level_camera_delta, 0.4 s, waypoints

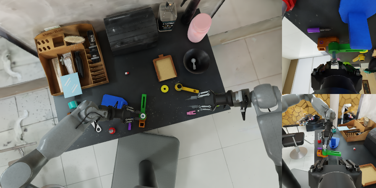R 221 917 69, -84 54 -6, -8 -2 100, 30. L 11 1054 11, 84 53 -8, 9 -1 100, 23. Camera 1150, 1 99 12, 100 -1 0

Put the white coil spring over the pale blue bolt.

R500500500500500500499 L500521500501500500487
